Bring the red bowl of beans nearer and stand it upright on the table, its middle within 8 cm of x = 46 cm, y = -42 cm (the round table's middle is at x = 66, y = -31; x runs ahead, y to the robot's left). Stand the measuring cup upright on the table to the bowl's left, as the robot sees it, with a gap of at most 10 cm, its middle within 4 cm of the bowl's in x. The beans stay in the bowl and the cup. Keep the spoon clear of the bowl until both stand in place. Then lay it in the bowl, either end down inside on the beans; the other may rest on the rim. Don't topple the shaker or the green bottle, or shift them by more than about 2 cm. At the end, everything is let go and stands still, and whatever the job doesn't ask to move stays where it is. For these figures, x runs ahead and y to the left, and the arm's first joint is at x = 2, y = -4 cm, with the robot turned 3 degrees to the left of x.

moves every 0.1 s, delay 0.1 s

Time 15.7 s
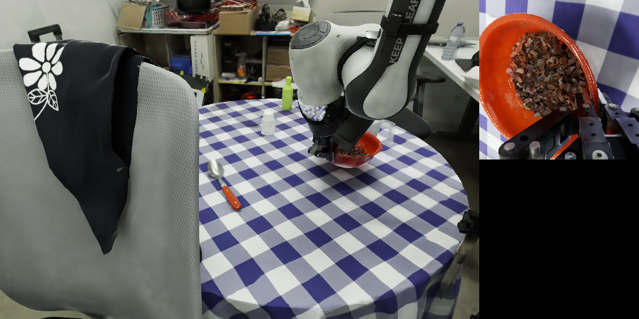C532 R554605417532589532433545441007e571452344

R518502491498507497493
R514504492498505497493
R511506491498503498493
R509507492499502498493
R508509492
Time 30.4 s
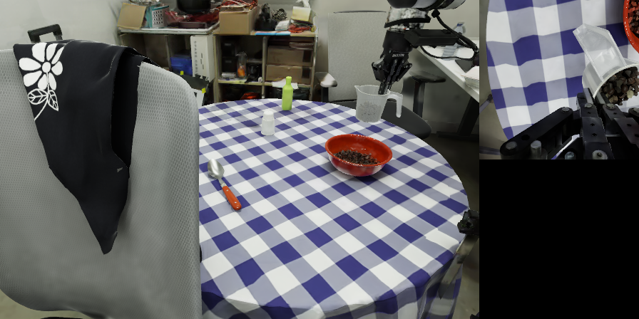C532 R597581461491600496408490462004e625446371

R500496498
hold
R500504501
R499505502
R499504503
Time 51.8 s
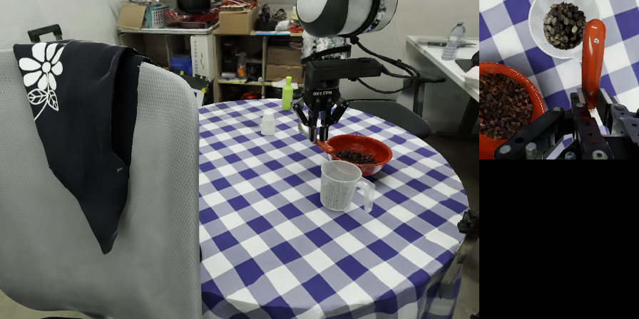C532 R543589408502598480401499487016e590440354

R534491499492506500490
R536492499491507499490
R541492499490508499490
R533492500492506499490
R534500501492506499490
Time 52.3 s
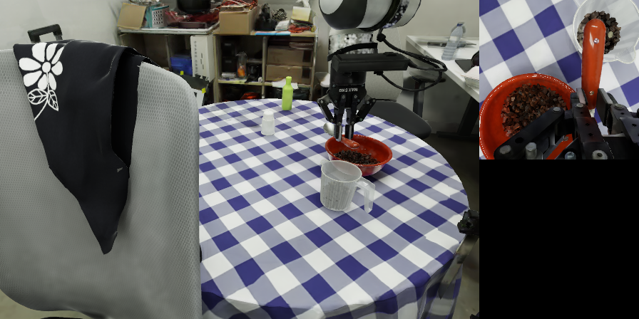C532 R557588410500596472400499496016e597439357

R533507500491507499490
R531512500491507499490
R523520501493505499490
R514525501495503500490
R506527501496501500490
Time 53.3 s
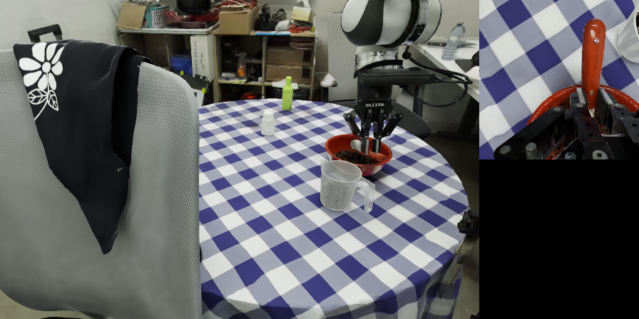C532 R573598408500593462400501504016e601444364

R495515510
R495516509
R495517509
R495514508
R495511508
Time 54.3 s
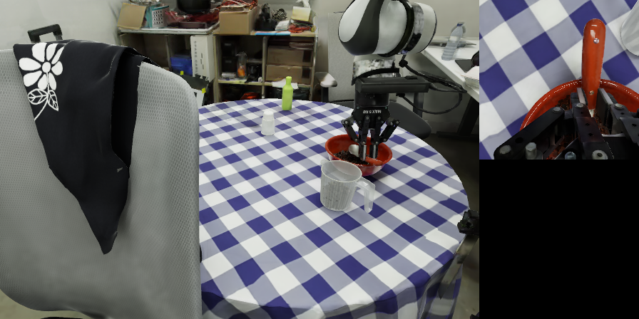C532 R572602410499593463400501504016e600448366

R497503501
R498501499
R498499498
R499498497
R500498497
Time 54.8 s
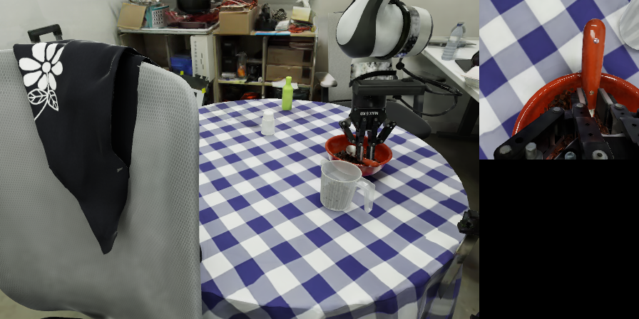C532 R571603411499593463400500504016e600449367

R501498498
R501498498
R501498498
R501498498
R501498498
R501498498
R501498498
R501498499
R501498499
R501498499
R501498500
R501498500
R501498500
R500498500
R500498500500500500514
R500499499500500500514
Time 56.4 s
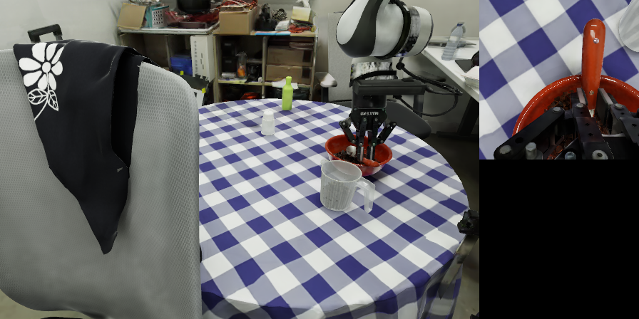C532 R571603411499593462400500504016e600449367

R501499499500500500514
R501500499500500500507
hold
hold
hold
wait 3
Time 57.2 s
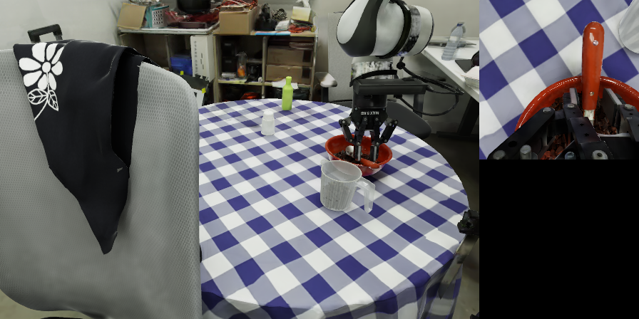C532 R572603411499592462400500504031e601448366

hold
R500494503
R500488505
R500475508
R501463510
R502449509
R503440508
R504440505
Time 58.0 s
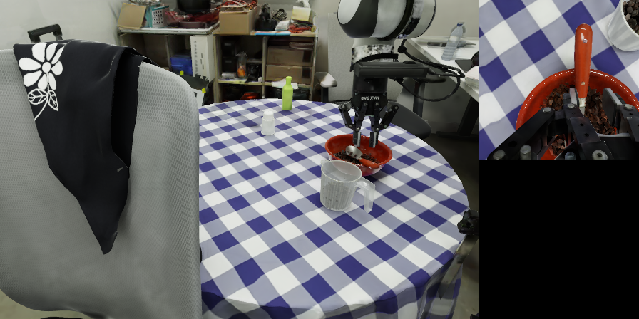C532 R571592414497592462400499504031e602443364

R505444501
R506458498
R506470497501500497500
R506485497501500496500
R506495498500500496500
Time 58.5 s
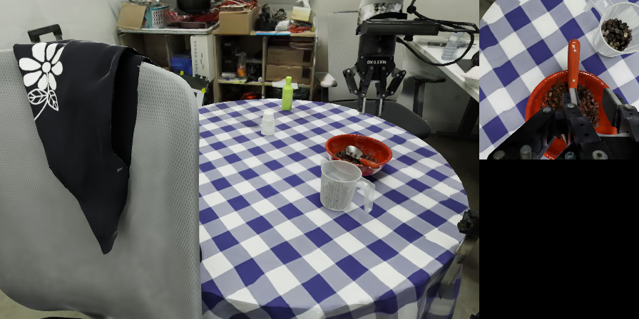C532 R570574415496592462400497504031e606433357

R505500499500501496500
R504502501500501496500
R504502502501501496500
R503502503501501496500
R502502502501500497500
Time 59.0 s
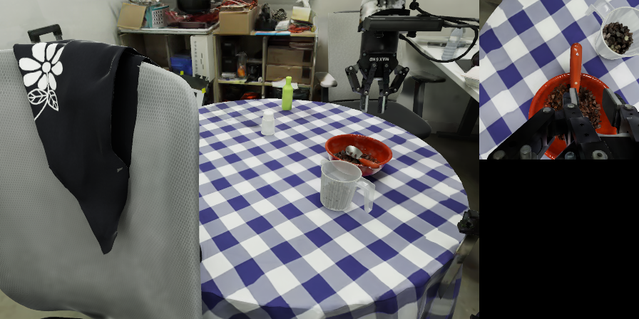C532 R571573414497592462400498504031e606432356

R500502502
R500501502
R500501502
R500501502
R500501502
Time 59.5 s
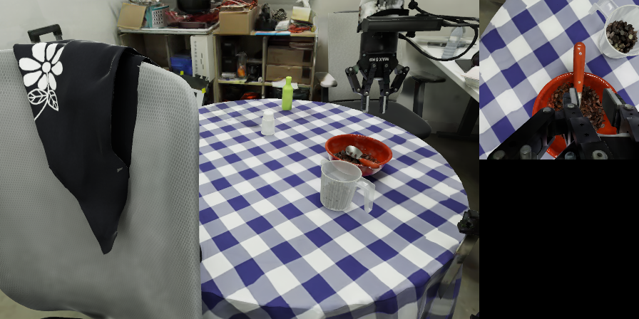C532 R572573414499593462400501504031e605432355

R499501502
R499501502
R499501502
R499501502
R499501502
R499501501
R499502501
R499502500
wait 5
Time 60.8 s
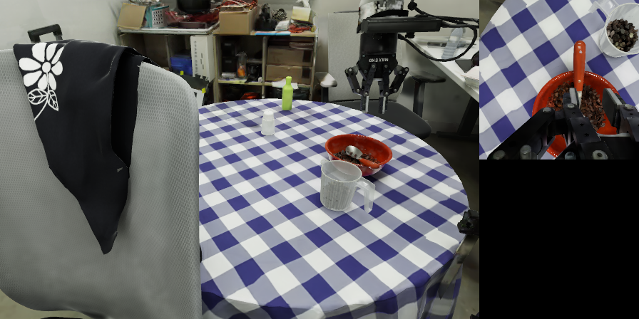C532 R572574414499593463400501504031e605432356

hold
hold
hold
hold
hold
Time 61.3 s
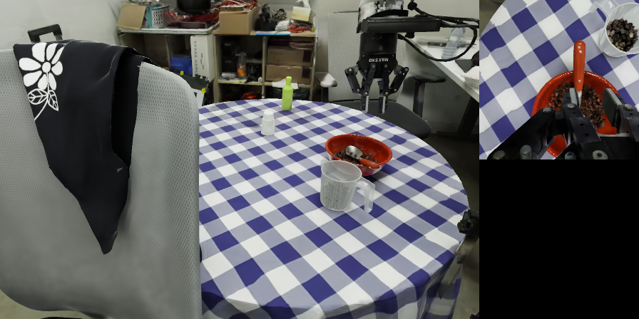C532 R572574415499593463400501504031e605432356

hold
hold
hold
hold
hold
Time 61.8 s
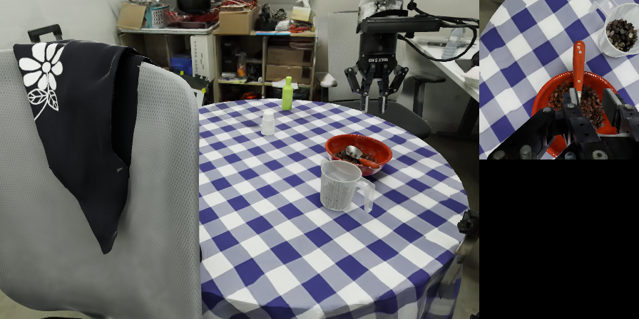C532 R572574414499593463400501504031e605432356

done
